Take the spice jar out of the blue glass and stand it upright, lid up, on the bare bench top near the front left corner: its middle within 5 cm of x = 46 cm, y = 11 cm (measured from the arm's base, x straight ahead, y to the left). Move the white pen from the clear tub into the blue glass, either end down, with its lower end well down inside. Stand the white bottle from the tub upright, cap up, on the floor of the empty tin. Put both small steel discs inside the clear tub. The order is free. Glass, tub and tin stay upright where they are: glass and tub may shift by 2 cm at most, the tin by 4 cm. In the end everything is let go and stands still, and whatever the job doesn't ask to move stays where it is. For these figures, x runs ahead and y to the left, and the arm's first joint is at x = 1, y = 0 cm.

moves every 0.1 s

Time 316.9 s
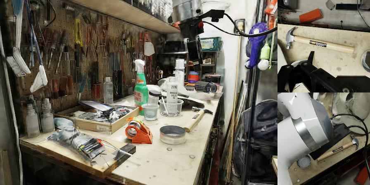C510 R553506405528595513462524411088e625413323

R498500506500500501472
R497500513499500502472
R492499532498501505475
R488498550497501507485
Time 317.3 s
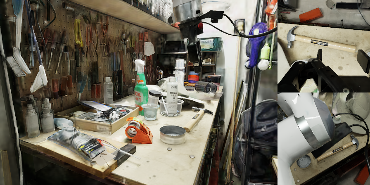C510 R553506409526596513461523411062e624414325

R482497569495502510495
R477497582493502512500
R474498590493502512500
R472498594493502512500
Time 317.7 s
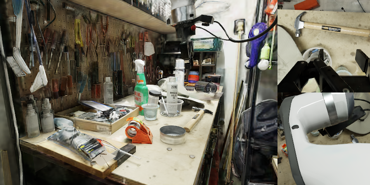C510 R550505429515599507456513411059e616415335

R470499593494501512500
R469499592494501512500
R472505579495500510500
R477510566496500508500
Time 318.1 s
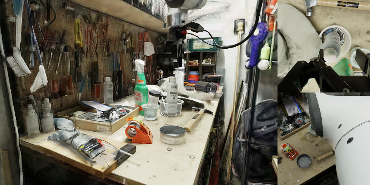C510 R544506454503600503453504412059e604421349

R483515543496499505500
R488516525497499503500
R491509513498499502500
R493501507
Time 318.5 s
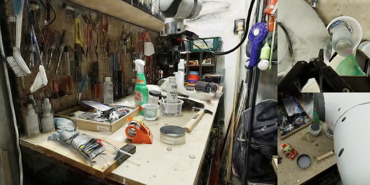C510 R542512461502600501452501412059e599427357

R495496505
R496494504
R496495504
R498496503
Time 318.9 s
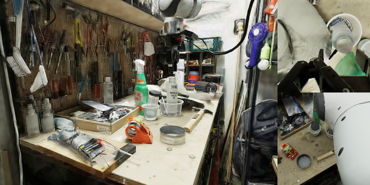C510 R541511462500600501453501412059e598427357

R499499502
hold
hold
hold
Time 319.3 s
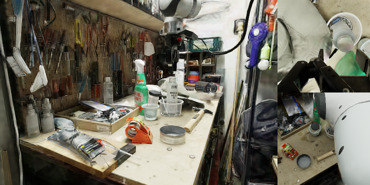C510 R540510462499600500453500412059e598427358

hold
hold
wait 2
R500505495496500501500
R500512490493500502500
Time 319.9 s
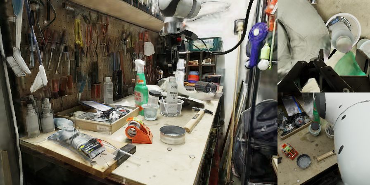C510 R540511461499600498453498412059e598428359

R499522488491500502500
R499531488491500502500
R498531491494500501500
R498527494497500501500
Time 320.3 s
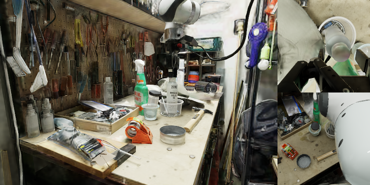C510 R540518459498599490453490412059e597429361

R498517495
R499509497
R499503498501500501460
R499502498501500501460
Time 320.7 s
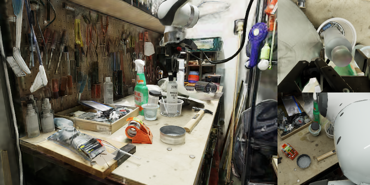C510 R540521458498599488453489412056e596430362

R499502498501500501460
R499502498501500501460
R500502499502500501464
R500503499502500501468
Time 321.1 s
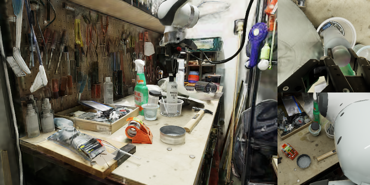C510 R540521458498599488453488412032e596430362

R501495496503500500468
R502488493505500499468
R504465488508500498490
R507443484511500496490
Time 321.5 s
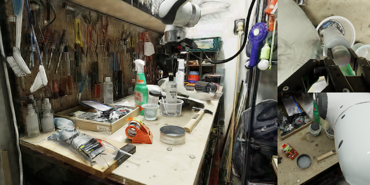C510 R539519457497600492454492411032e598428359

R507430481510503496490
R506426480507505497490
R503447463503514497490
R502470450501521496490
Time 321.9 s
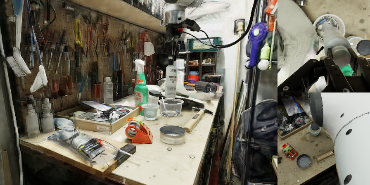C510 R538500451496600499449497414032e604422350

R497493429500531495490
R494507414499538495490
R492511406500542496490
R493512404502544497490
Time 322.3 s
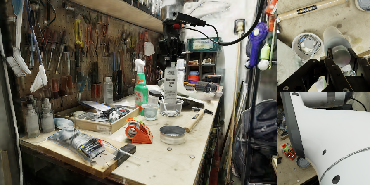C510 R533502430499600497425497434032e609417341

R495511405503545498490
R496510406503545498490
R498508417504541498490
R499507427504537498490
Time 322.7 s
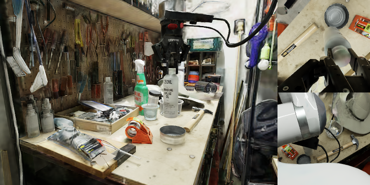C510 R526508398500600497403499476032e618414328

R503508453504527499490
R505511474504519499490
R507506493503511499490
R506501502502507499490
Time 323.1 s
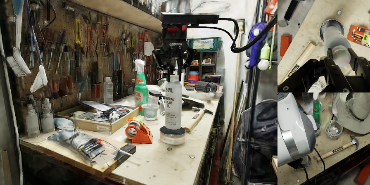C510 R526513387500600498400500493032e622413323

R504496506502504500490
R503493506502503500490
R503492506502503500490
R503492506502503499490
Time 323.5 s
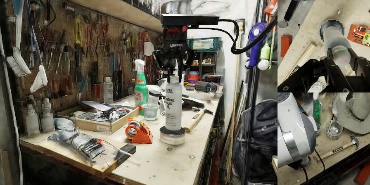C510 R526513387500600498400500495032e623413323

R503493506502502499490
R502494504
R501496501
R500498499
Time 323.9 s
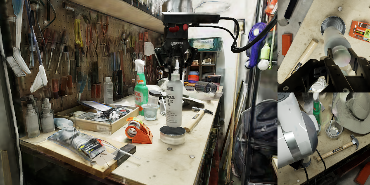C510 R527511388500600500400500496032e624413323

hold
hold
hold
hold
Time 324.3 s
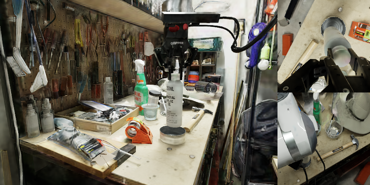C510 R527511388500600500400500496032e624413323

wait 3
R498501501
R498501501
R498507500500500501490
R497513500500500502490
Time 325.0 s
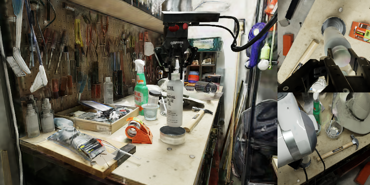C510 R527511388501600500400501496032e623413323

R497523499500500503490
R496531499501500504490
R497533499501500504490
R498531498501500504490
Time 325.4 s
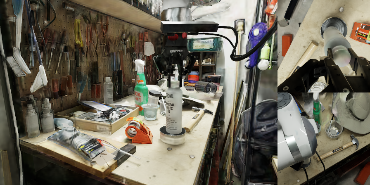C510 R527518388500600500400500496032e621414324

R498523499500500503490
R498516499500500503490
R498510499501500504490
R498506499501500504490
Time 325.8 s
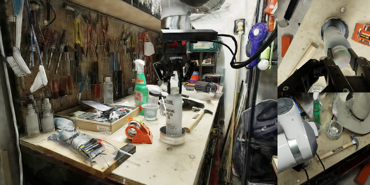C510 R527522388501600500400501496032e620414325

R498505499501500504522
R499505498501500504522
R499505498501500504522
R500506498500500503515
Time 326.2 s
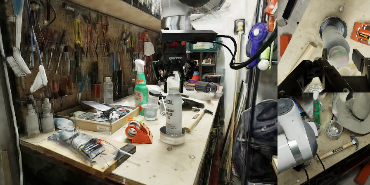C510 R526522388500600500400500496048e620414325

R501499497500500502505
R502490497
R501474495
R500461493
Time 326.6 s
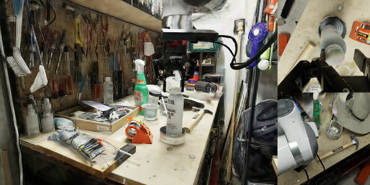C510 R526521389498600502400498496054e621414324

R497464479499500500478
R493471466498500499478
R487491446498501498481
R483508433497501496491
